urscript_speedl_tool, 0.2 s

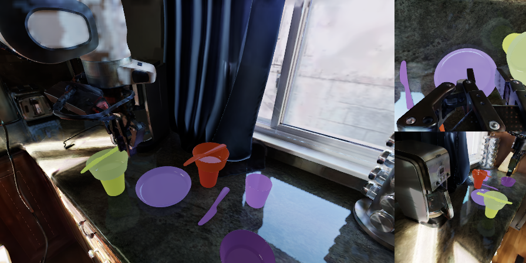R -173 263 404, -1 100 8, -83 -5 56, 32. Camera 487, 0 47 88, 100 0 0

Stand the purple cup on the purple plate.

speedl(in_tool([-0.050, -0.083, 0.019, 0.05, 0.03, -0.18]), a=5)
rq_move(162)
